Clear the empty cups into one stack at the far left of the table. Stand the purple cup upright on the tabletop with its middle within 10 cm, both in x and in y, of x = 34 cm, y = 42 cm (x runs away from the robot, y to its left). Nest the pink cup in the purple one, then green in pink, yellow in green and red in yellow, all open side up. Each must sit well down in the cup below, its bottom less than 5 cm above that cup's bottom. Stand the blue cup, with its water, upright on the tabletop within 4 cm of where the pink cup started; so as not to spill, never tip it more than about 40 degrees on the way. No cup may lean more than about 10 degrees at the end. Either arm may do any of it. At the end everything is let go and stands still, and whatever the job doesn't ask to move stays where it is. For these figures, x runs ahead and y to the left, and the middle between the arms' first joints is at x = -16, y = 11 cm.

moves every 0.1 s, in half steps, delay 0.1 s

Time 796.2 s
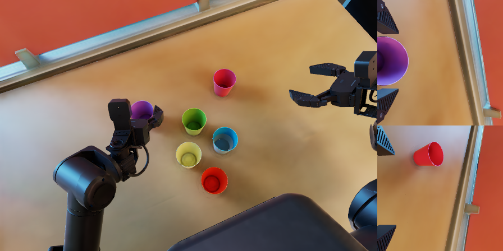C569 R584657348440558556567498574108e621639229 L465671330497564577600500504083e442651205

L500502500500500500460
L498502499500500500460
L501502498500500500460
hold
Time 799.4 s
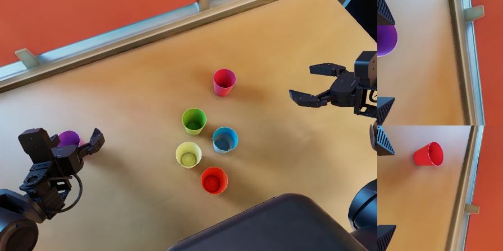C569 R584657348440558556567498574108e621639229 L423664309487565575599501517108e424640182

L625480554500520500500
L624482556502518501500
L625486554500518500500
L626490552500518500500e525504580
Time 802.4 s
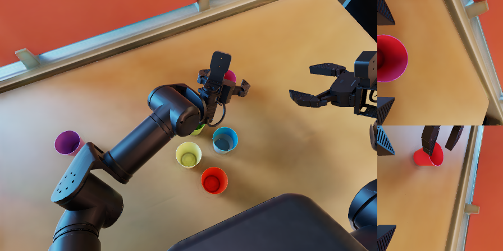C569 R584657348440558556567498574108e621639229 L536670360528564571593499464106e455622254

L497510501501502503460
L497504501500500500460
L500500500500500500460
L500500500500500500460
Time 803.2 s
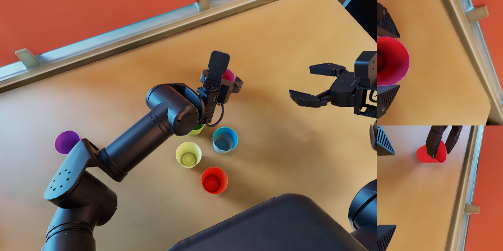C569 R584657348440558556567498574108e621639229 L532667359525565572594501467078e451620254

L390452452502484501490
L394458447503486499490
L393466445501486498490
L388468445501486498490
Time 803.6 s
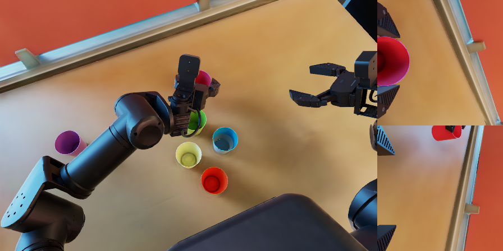C569 R584657348440558556567498574108e621639229 L509658349516565574598501478078e434622244

L390470446501486498490
L386472446502486501490
L386474444502486501490
L384476444500484500490e443498412
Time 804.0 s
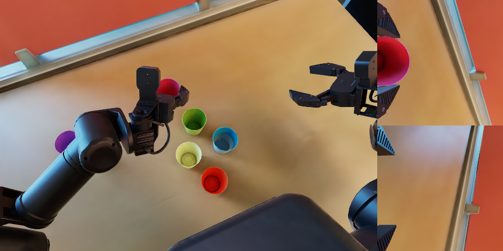C569 R584657348440558556567498574108e621639229 L484653338508565576599501489078e418622229

L384478445501484498490e450494411
L384480445503484499490
L382482445502484501490
L384482444500486500490
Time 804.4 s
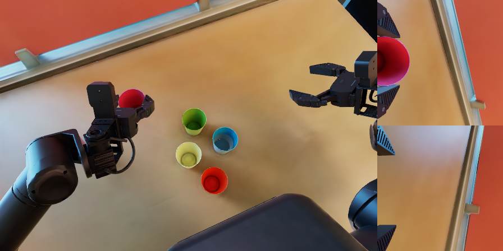C569 R584657348440558556567498574108e621639229 L459649326499565576600501501078e407618210

L382484445500484500490
L381486447502484501490e473450402
L384490444500486500490e479442402
L380492444500484500490
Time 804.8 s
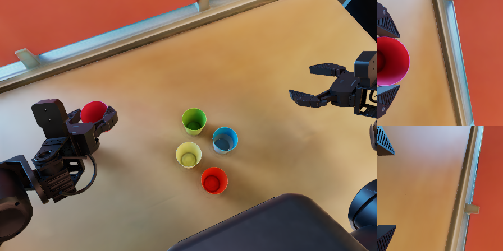C569 R584657348440558556567498574108e621639229 L435647315491565576599500512078e399607190

L389496449500484500490
L401502450499486502490
L431504463499492502490
L455506477497494501490
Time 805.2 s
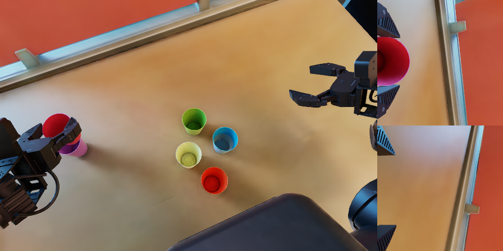C569 R584657348440558556567498574108e621639229 L413645305483564575598500522078e397591175

L480506490
L495504496
hold
hold
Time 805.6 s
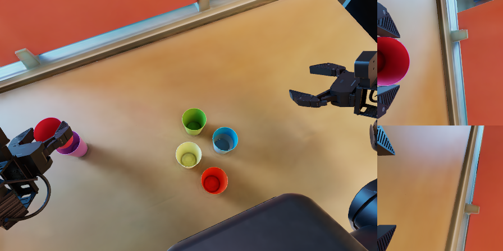C569 R584657348440558556567498574108e621639229 L409646303481565574597501524078e397587173

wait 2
L501522498
L501544498
L501566496
L501574498
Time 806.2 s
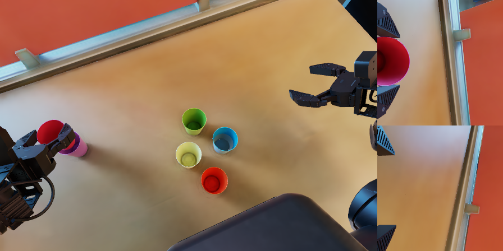C569 R584657348440558556567498574108e621639229 L408651303481564574597501524078e397589173

L501568498
L501558496
L501538498
L501526498
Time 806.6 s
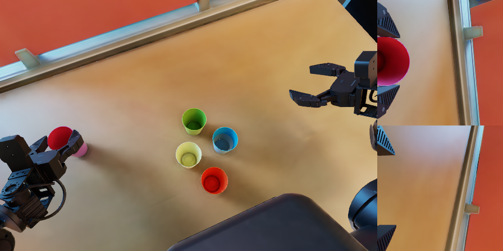C569 R584657348440558556567498574108e621639229 L409663303481564574597501524078e398595174

L500512500
L500504500
hold
hold
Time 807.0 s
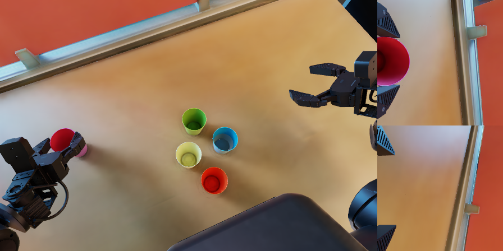C569 R584657348440558556567498574108e621639229 L409666303481565574597501524078e398596174

L499500502501500498531
L499498502501500498531
L512478502500502500528
L524458505500504500515
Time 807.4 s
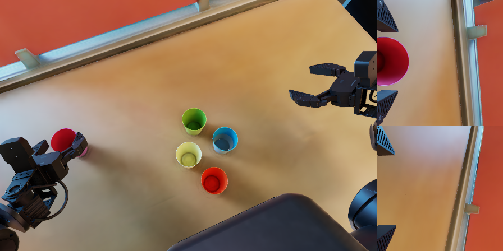C569 R584657348440558556567498574108e621639229 L409665303482565574597500524099e398597175

L571452516
L610460520502506501500
L645472525503512499500
L638478524503508499500
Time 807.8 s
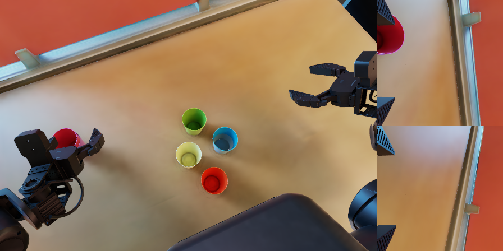C569 R584657348440558556567498574108e621639229 L425658305483565574598501522108e399603179

L645488525501508496500
L643492524501510498500e550606577
L643496522501510498500e563602582
L641496523501508498500
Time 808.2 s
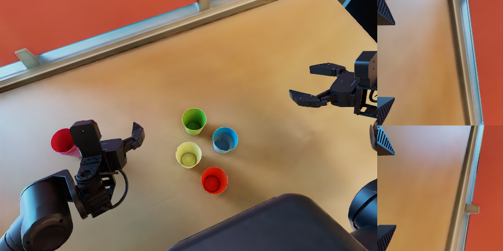C569 R584657348440558556567498574108e621639229 L453656310486565575599501517108e407622193

L642504521501510498500
L641508523501510498500
L638516520498508499500
L638520520500508500500e607556562
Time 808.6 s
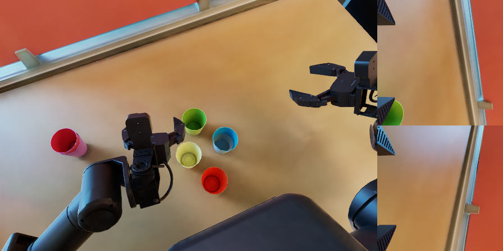C569 R584657348440558556567498574108e621639229 L482657315491564576599501512108e423637210

L620530517500508500500e598548539
L601540510496506499500
L560538506
L533534502
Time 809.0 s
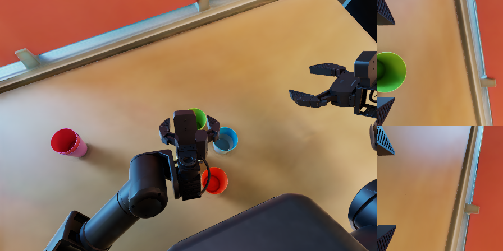C569 R584657348440558556567498574108e621639229 L504662318494564577600501508108e440646218

L510522502
L507508498
hold
hold
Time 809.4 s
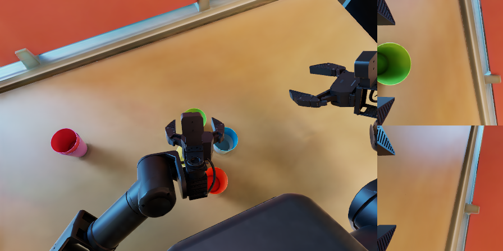C569 R584657348440558556567498574108e621639229 L506665318494564576600501507108e443647219

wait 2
L503514516
L503528531
L502532524500502500460
L500528513500502500460
L499518504500500500460
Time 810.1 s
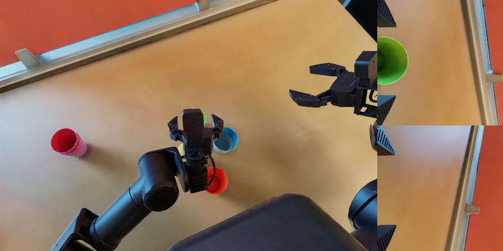C569 R584657348440558556567498574108e621639229 L507669323495564576600500507104e443647220

L497508501500498500460
L501504498500500500460
L501504498497500501460
L501504498497500501460
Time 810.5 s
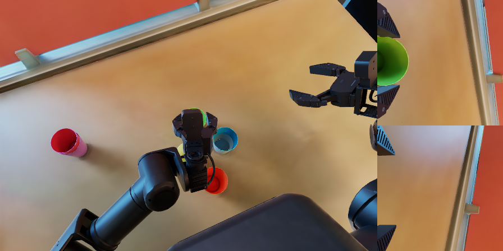C569 R584657348440558556567498574108e621639229 L507671323494564577600500507078e443647220

hold
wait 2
L493478497
L484454496
L441430493503496499490
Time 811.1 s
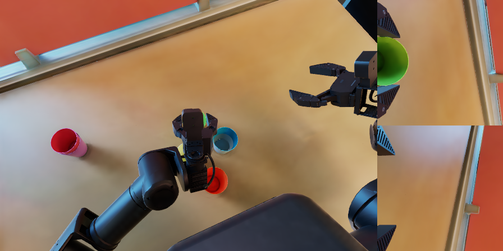C569 R584657348440558556567498574108e621639229 L507670322495566575600501507078e442646220

L400418488504492500490
L373424484506490502490e435480463
L372432482504492500490e432476453
L367444478503492499490
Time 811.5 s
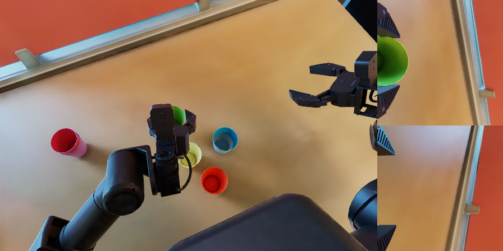C569 R584657348440558556567498574108e621639229 L487657318492566575599501510078e431642215

L364444481504492501490
L365450479504492501490
L364454476504492501490
L362460476504490501490
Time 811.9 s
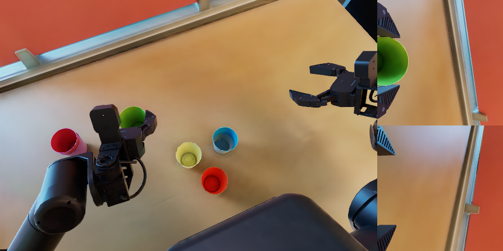C569 R584657348440558556567498574108e621639229 L460648313489565575599500514078e415631202

L362462476504490501490
L362470474502492501490
L358474474501492503490e469430418
L366482475501490503490e483440427
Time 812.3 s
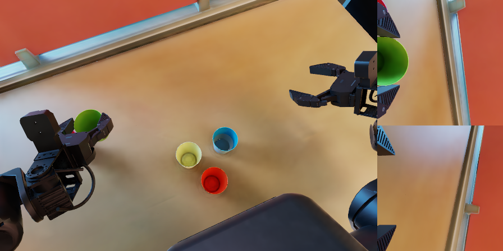C569 R584657348440558556567498574108e621639229 L432642308486565575598500519078e403616185

L374490476501490503490
L411496481499494502490
L438500487
L474500495
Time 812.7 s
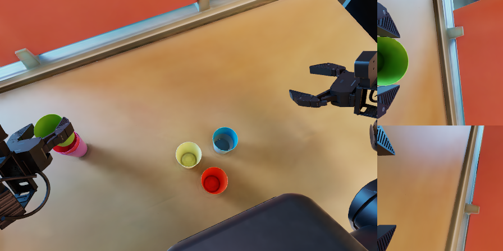C569 R584657348440558556567498574108e621639229 L411641304482565574597501523078e401605174

L490498498
hold
L500496500
L500496500
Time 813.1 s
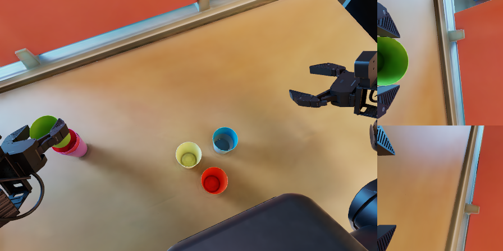C569 R584657348440558556567498574108e621639229 L408641303482565574597500524078e401604172

L501494503
L501496503
hold
hold
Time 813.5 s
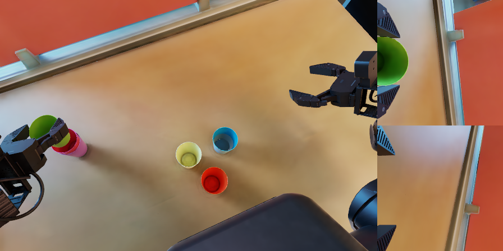C569 R584657348440558556567498574108e621639229 L408641303482565574597501524078e401605172

hold
L501522498
L501544496
L504566495
L503574497
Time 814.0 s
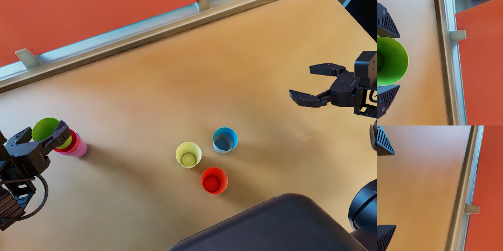C569 R584657348440558556567498574108e621639229 L408646303481564574597502524078e402607171

L503568497
L503558497
L503538499
L503528499
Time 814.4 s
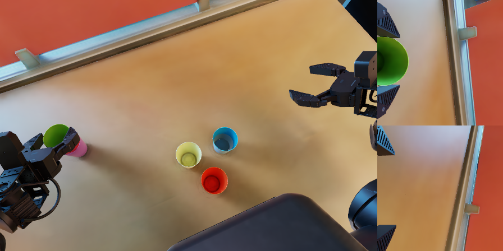C569 R584657348440558556567498574108e621639229 L408658303481564574597501523078e404612170

L500514500
L500506500
hold
hold
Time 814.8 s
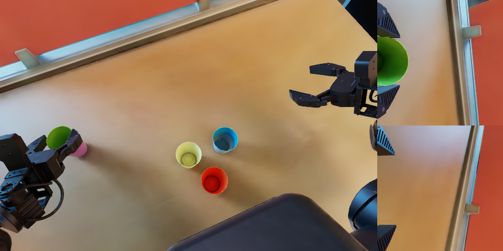C569 R584657348440558556567498574108e621639229 L409660303481565574597501523078e405614170

L500500500501498498531
L500498500501498498531
L511480500500502500528
L520460497500502500515
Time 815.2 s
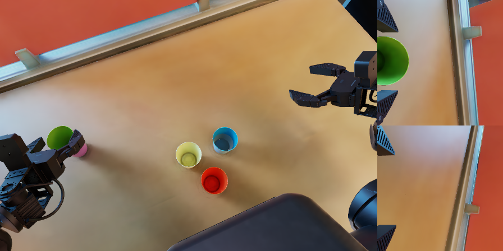C569 R584657348440558556567498574108e621639229 L409660303482565574597500524099e405614170

L565456492502504501500
L606466486502506501500
L637484483500510500500
L639492482500510500500
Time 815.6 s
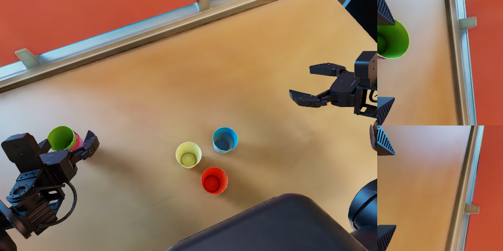C569 R584657348440558556567498574108e621639229 L424653301483565574598501522108e406615172

L643498483501510498500
L641500483501510498500e543578538
L642504481501510498500e557584541
L641506483501510498500
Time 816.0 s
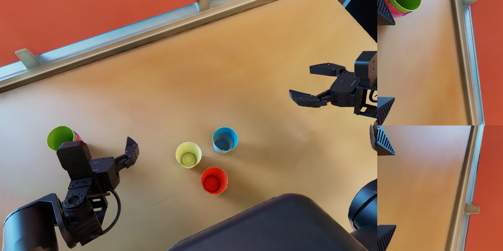C569 R584657348440558556567498574108e621639229 L451654297486565575599502517108e413629178

L642512481501510498500
L642514481501510498500
L641522478500510496500
L639526478499510497500
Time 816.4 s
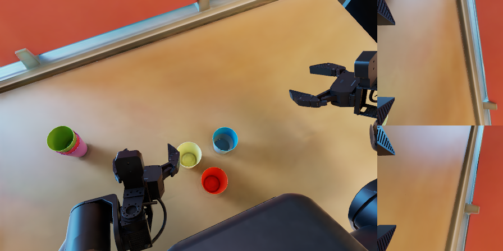C569 R584657348440558556567498574108e621639229 L478656294490564576599501512108e428644186

L617536478496510499500e594548499
L599542482497508497500e583536484
L559540486
L535536487496504499500
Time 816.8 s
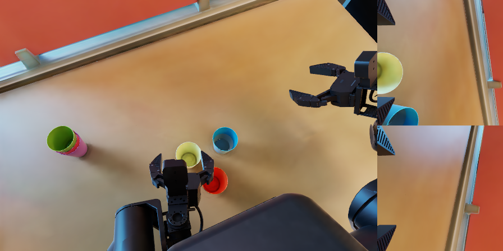C569 R584657348440558556567498574108e621639229 L499662291494564577600501507108e444653188

L510518495
L503506497e509502488
Le511502489
hold
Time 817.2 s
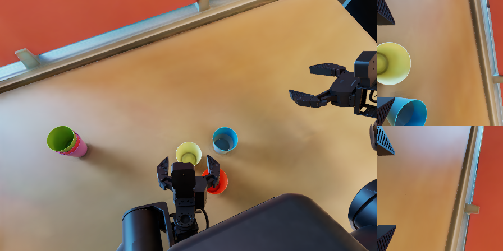C569 R584657348440558556567498574108e621639229 L502666290495565576600501506108e446653186

hold
hold
L501514513
L504528529
L502532522500500500460
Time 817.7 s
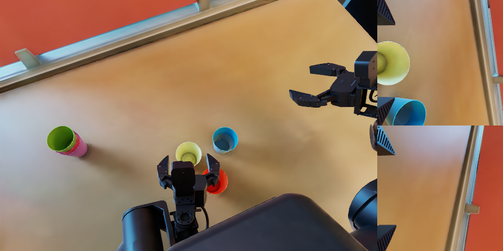C569 R584657348440558556567498574108e621639229 L502667292495564576600501506108e447653186

L502528511500500500460
L501518503500500500460e509502488
L501508498498500499460e512502492
L501504496498500499460
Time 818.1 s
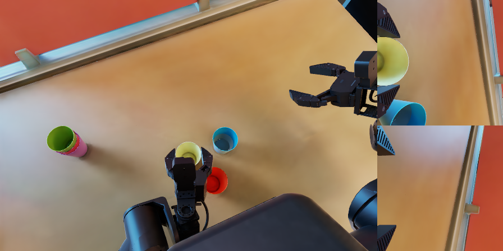C569 R584657348440558556567498574108e621639229 L503671295495564577600500506078e447654186

L501504498500500500460
L501504498500500500460
hold
hold
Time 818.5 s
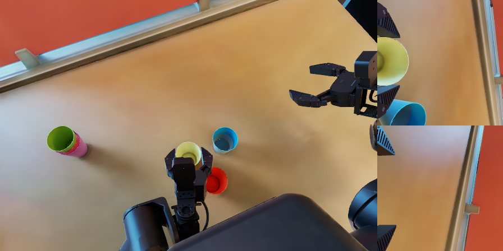C569 R584657348440558556567498574108e621639229 L503671295495564577600500506078e448654186

L494478500
L487454500499498502490
L446424512502494501490
L413410516503494499490e509504522
L378410524506490502490e484496524
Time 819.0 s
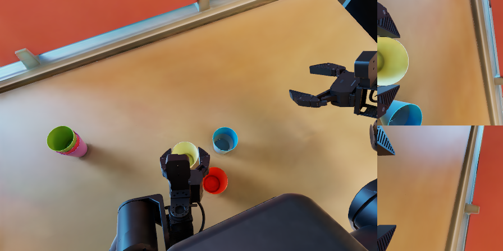C569 R584657348440558556567498574108e621639229 L497663293495566575600500506078e448654189

L370420521506488500490
L362430521506488502490
L363434519503488503490
L360442520503488503490e377430496
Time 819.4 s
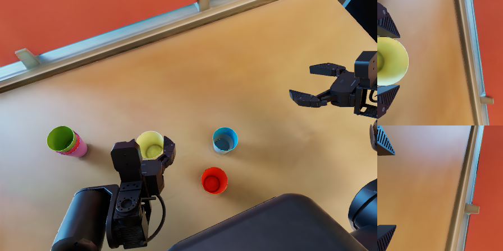C569 R584657348440558556567498574108e621639229 L473648296492566575599499511078e438650192

L359446522504490501490e376416479
L357452517503490503490
L357456517503488503490
L358464515501490503490e447442469
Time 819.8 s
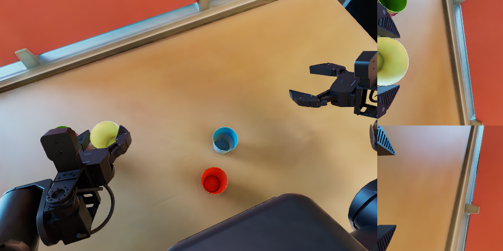C569 R584657348440558556567498574108e621639229 L446639299488565575599500516078e418636189

L356470514502490501490e457448473
L363484512501490503490
L374496510502490501490
L412502507500494500490
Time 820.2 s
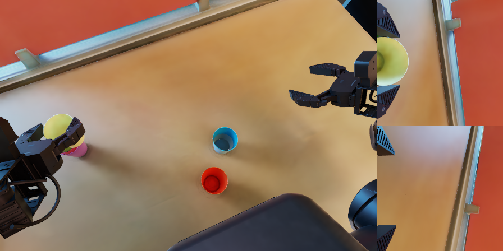C569 R584657348440558556567498574108e621639229 L422635302484565575598501521078e411628185

L443502504e487478484
L475500503e487480484
L489500500
hold
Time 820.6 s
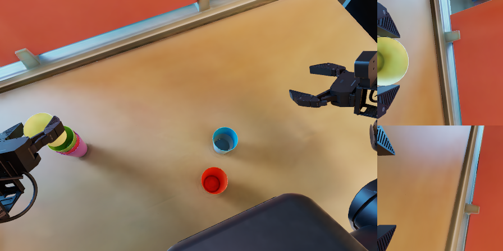C569 R584657348440558556567498574108e621639229 L409636303482565574597501523078e409625183

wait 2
L499520502
L499542502
L504562500
L503570497e525524467
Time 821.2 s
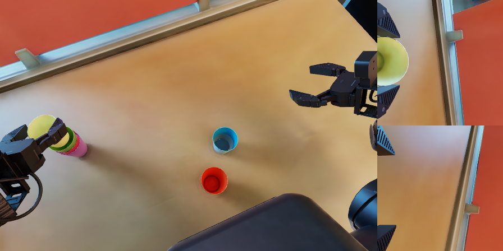C569 R584657348440558556567498574108e621639229 L408642303481565574597501523078e411628181

L506562496e520516469
L506554496
L504536500
L504526500
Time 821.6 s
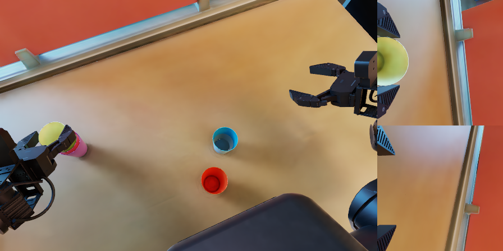C569 R584657348440558556567498574108e621639229 L408653303481565574597501523078e415631176

L503512499
L503504499
hold
hold
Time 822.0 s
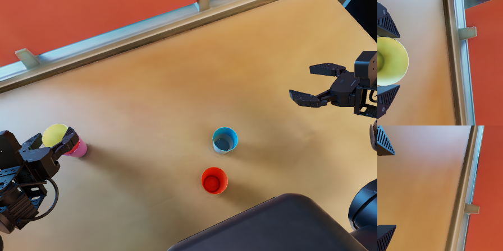C569 R584657348440558556567498574108e621639229 L408655303482565574597501523078e416632175

L500498500500498500531
L500496500500498500531
L516478497502514501528
L528460494502528501515
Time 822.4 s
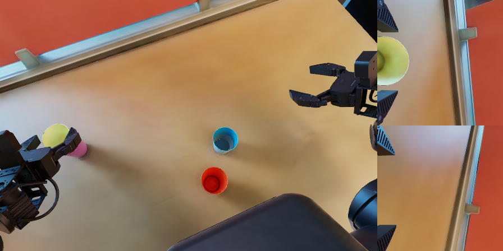C569 R584657348440558556567498574108e621639229 L410655303484565574598500521099e415631175

L566464478499544502500
L606478467499558502500
L628494461499562502500
L631502458499560502500
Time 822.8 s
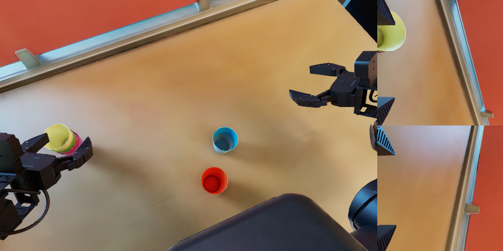C569 R584657348440558556567498574108e621639229 L427648298511564576599500485108e409621170

L634508457498556499500
L635512459498552499500
L635516459500548500500
L635514459500544500500
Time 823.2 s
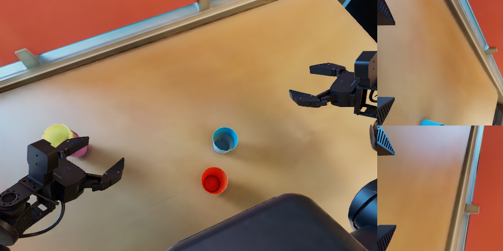C569 R584657348440558556567498574108e621639229 L455650290540564565585500447108e406614169

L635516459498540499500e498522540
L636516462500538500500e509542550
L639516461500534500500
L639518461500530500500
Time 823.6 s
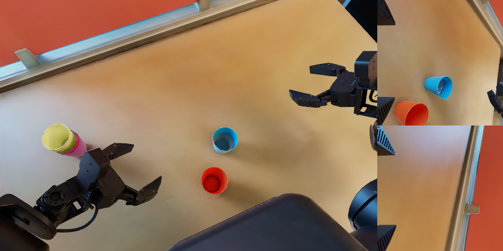C569 R584657348440558556567498574108e621639229 L482654281557565551566500425108e406618177

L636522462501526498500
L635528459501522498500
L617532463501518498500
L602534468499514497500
